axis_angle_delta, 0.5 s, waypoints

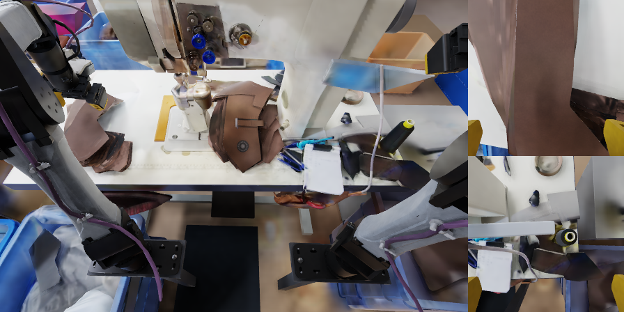R 274 -394 314, 50 0 -87, -1 -100 0, 93. L 365 441 134, 12 19 -97, 4 -98 -18, 87. Camera -84 -1 553, 56 2 -83, 3 -100 -1

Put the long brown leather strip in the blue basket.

left position: 1.4 1.2 -4.9; rotation: 0.60 -0.10 0.79 1.9; gripper: 8.6
